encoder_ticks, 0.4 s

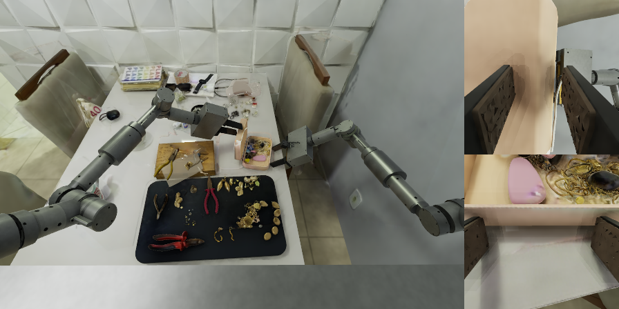R joints 132 -92 -82 -36 65 70 -91, 659 -175 -15, 14 70 -71, 98 -19 0, 78. L joints 33 115 -105 -42 -54 59 -6, 698 -14 108, 18 -86 -47, -9 -49 87, 33. Torso joints 264. Base. Head 0 52. Camera 85 1 720, 62 0 -78, 0 -100 -1
3555,1004,1115,1642,2790,2839,1017,78,2421,3352,854,1572,1430,2723,1983,33,264,0,0,2048,2048,2634

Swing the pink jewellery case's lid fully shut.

3557,1006,1117,1650,2794,2841,1011,78,2421,3358,860,1561,1437,2723,1968,33,264,0,0,2048,2048,2634
